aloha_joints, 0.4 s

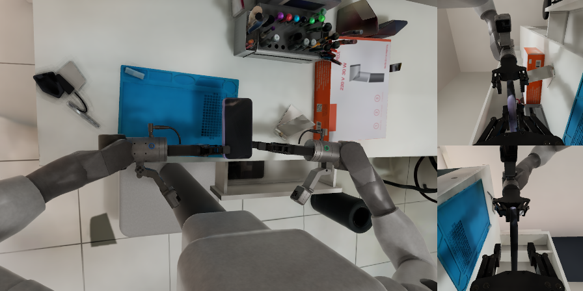R joints -24 53 -14 -103 -84 -54 -40, 220 -101 274, 9 99 -8, 4 8 100, 42. L joints -33 56 93 -102 63 -21 43, 210 -17 268, 3 -100 7, -5 -7 -100, 12. Camera 294 207 892, -11 -31 -94, 5 -95 31
[-0.573, 0.977, 1.631, -1.774, 1.100, -0.358, 0.759, 0.17, -0.414, 0.927, -0.243, -1.800, -1.462, -0.947, -0.698, 0.58]

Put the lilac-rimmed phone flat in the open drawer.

[-0.573, 0.977, 1.631, -1.774, 1.100, -0.358, 0.759, 0.00, -0.299, 0.908, -0.377, -1.801, -1.388, -0.905, -0.599, 0.25]
